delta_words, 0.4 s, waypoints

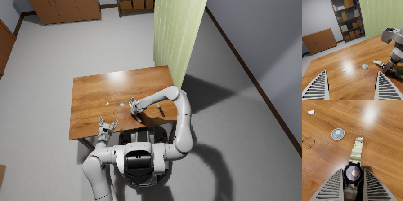R -153 1345 702, -25 91 34, 81 0 58, 51. L -323 1164 538, -2 38 92, 96 28 -9, 119. Camera 1367, 1 86 52, 100 -1 0

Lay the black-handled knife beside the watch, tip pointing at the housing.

R right 1 up 4 near 1 tipaway 0 open 18
